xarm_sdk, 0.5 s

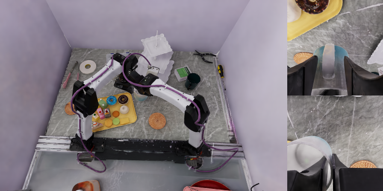R 304 -33 143, 60 -19 -78, -29 -96 0, 9. L 320 68 132, 2 1 -100, 97 -24 2, 46. Camera -161 -13 972, 46 1 -89, 4 -100 1
right.set_servo_cartesian([304.1, -32.9, 143.1, 179.7, -38.9, -16.7])
right.set_gripper_position(81)
left.set_servo_cartesian([320.5, 68.2, 131.8, 178.9, -0.8, 76.1])
left.set_gripper_position(436)

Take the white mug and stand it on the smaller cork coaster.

right.set_servo_cartesian([304.0, -33.0, 143.6, 179.8, -38.9, -16.8])
right.set_gripper_position(0)
left.set_servo_cartesian([319.1, 69.7, 130.6, 178.3, -0.6, 76.3])
